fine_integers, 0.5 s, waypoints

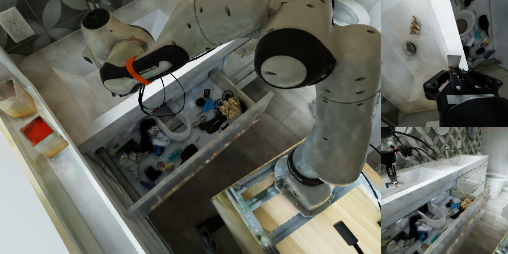R 538 409 50, 11 -1 -99, -98 18 -11, 11. Camera -33 451 789, 39 -22 -89, -49 -87 0
53755,40895,4951,-19538,23520,-1246,1149

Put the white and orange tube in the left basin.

62050,39945,2788,-19360,24066,-1102,5
